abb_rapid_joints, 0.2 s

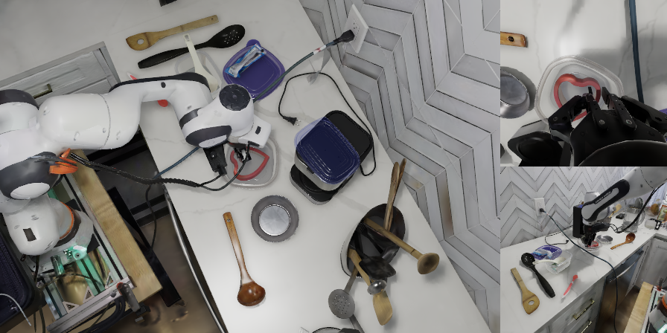R joints -6 6 -5 -123 0 130 -3, 545 -111 38, -1 -1 -100, 15 99 -1, 26. Camera 322 -525 1366, 16 25 -95, 84 -54 0
MoveAbsJ [-6.0,5.7,-5.3,-122.6,0.5,129.7,-3.4], vmax, fine, tool0;
g_MoveTo 26.3;

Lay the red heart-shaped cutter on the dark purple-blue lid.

MoveAbsJ [-6.0,5.0,-5.3,-123.1,0.9,129.8,-3.7], vmax, fine, tool0;
g_MoveTo 0.1;
